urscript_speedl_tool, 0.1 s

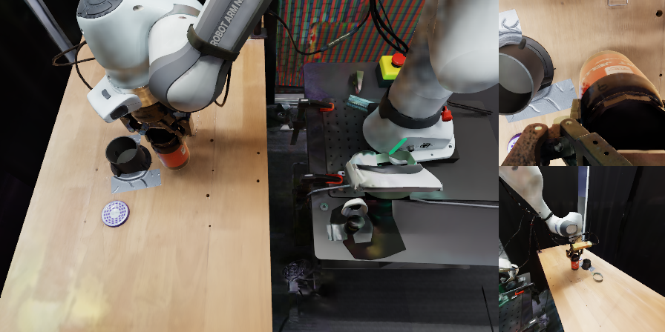R -194 616 368, 1 100 -1, 100 -1 -9, 71. Camera 747, -1 90 44, 100 1 0

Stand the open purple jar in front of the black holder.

speedl(in_tool([-0.001, 0.000, 0.041, 0.00, 0.00, 0.00]), a=5)
rq_move(165)
